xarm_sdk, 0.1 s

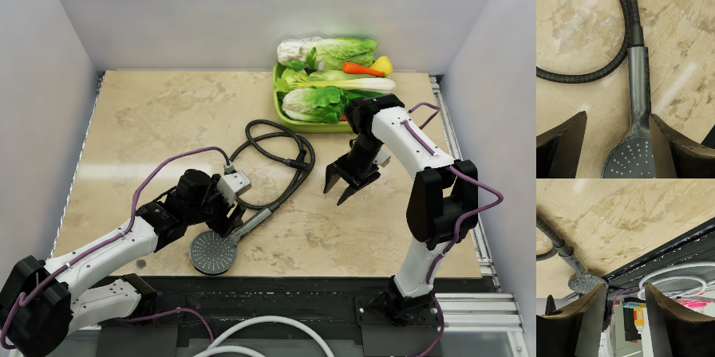R 255 -158 134, -26 20 -95, -76 -65 7, 41. L 222 95 98, 46 -62 -64, -80 -61 1, 63. Camera -155 14 967, 48 -1 -88, 0 -100 1
right.set_servo_cartesian([254.7, -158.4, 133.5, 175.9, 18.6, -50.8])
right.set_gripper_position(403)
left.set_servo_cartesian([222.5, 95.5, 98.1, 179.0, -50.2, -51.9])
left.set_gripper_position(612)

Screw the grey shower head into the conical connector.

right.set_gripper_position(411)
left.set_servo_cartesian([222.6, 94.7, 102.4, 179.1, -51.4, -52.8])
left.set_gripper_position(619)
